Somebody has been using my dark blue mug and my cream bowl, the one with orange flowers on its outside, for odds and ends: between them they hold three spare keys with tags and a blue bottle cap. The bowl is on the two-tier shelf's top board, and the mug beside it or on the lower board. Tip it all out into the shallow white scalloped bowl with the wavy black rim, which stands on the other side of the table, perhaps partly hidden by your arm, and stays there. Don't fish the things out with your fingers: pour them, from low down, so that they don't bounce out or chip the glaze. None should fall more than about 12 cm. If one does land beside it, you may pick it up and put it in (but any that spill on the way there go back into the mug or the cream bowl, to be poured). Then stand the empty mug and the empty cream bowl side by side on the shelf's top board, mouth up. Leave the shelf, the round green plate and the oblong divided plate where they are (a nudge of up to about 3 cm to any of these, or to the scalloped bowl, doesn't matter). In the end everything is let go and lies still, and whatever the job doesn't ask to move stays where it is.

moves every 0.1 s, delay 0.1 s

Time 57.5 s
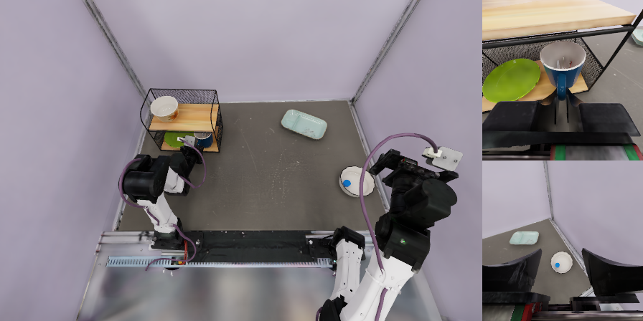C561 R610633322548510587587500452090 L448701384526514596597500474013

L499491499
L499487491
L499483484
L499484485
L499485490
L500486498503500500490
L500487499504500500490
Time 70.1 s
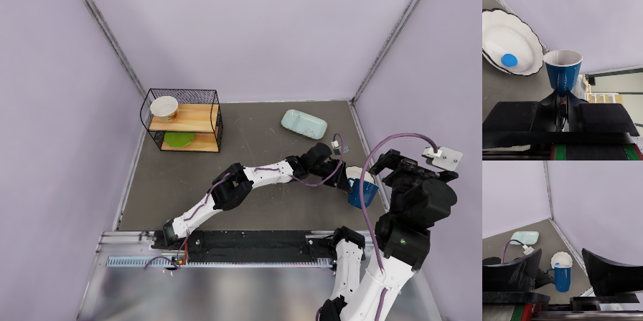C561 R610633322548510587587500452090 L598684321594527478514413453013

L507502508474488508490
L507508509473489508490
L508511511472489509490
L507511512472489509490
L507508513472489508490
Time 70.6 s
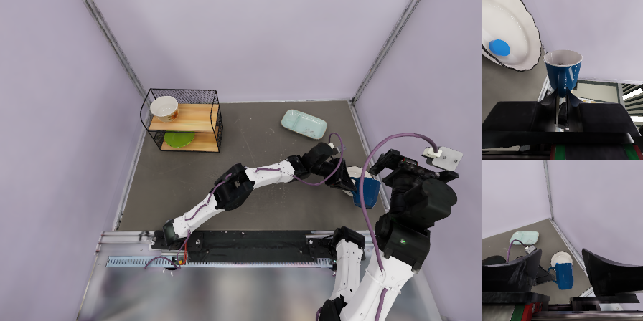C561 R610633322548510587587500452090 L600683321594527479524405481013

L507505514472489508490
L507503516473489507490
L506502518472490508490
L505502520472490508490
L504503522472490508490
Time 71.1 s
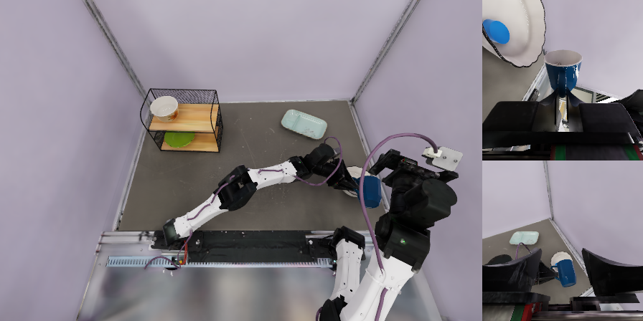C561 R610633322548510587587500452090 L603684323594528479531406513013

L502504523472490508490
L502504523471490508490
L502504522471491508490
L502504521471491508490
L501504519477493507490
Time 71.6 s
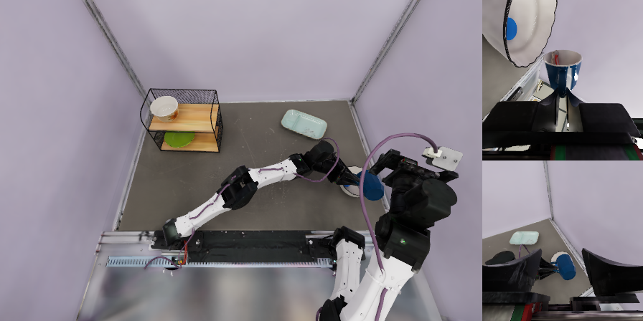C561 R610633322548510587587500452090 L606684329594528480534416543013

L500505517482494506490
L499504514488496504490
L498505511492497503490
L497506509495498503490
L497507508497499503490
